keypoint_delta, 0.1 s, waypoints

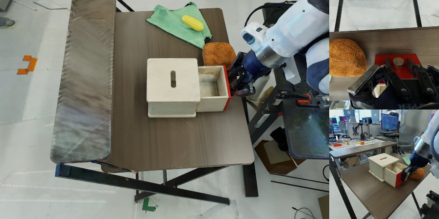R 202 695 429, -35 94 0, 2 1 -100, 42. Camera 755, 0 89 45, 100 0 0

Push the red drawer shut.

R448504499503502494504502503
